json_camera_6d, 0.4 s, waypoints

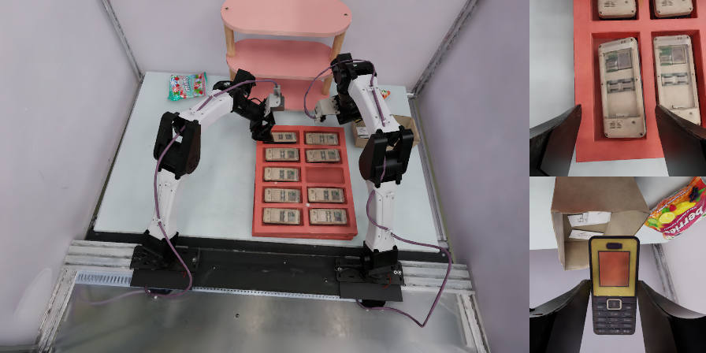R 326 -223 1012, 34 21 92, -21 -94 29, 48. L 27 -160 1054, 81 33 49, -5 86 -50, 76. Camera 946, 2 -47 -88
{"right": {"position": [0.326, -0.223, 1.012], "rotation": [-0.918, 0.287, 0.272, -0.208, -0.935, 0.286], "gripper": 0.048}, "left": {"position": [0.027, -0.160, 1.054], "rotation": [0.586, -0.380, -0.716, -0.050, 0.865, -0.500], "gripper": 0.076}}

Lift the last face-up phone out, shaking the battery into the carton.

{"right": {"position": [0.329, -0.227, 1.007], "rotation": [-0.912, 0.285, 0.297, -0.204, -0.940, 0.275], "gripper": 0.005}, "left": {"position": [0.027, -0.160, 1.054], "rotation": [0.586, -0.380, -0.716, -0.050, 0.865, -0.499], "gripper": 0.076}}
